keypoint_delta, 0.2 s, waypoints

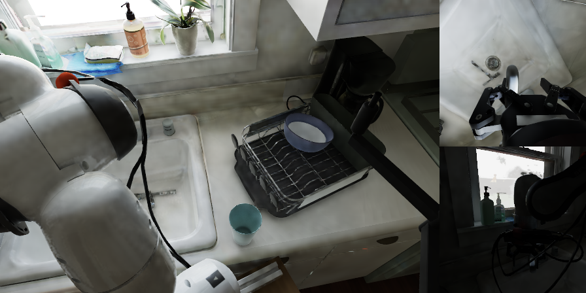R -518 704 534, 0 100 0, -87 0 49, 88. Camera 835, 0 78 62, 100 0 0

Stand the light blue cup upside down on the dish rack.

R528425488500501501499501499
